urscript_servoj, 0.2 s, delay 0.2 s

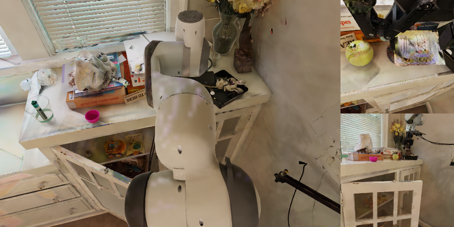R joints -13 34 -22 -70 10 116 -6, 684 -380 122, 18 -16 -97, -44 -89 7, 74. Camera 148 -3 747, 55 -30 -78, -48 -88 0
servoj([-0.2232, 0.5887, -0.3846, -1.2179, 0.1659, 2.0184, -0.1109])
rq_move(41)

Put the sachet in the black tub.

servoj([-0.3979, 0.6437, -0.3105, -1.1257, 0.2511, 2.0314, -0.4883])
rq_move(154)
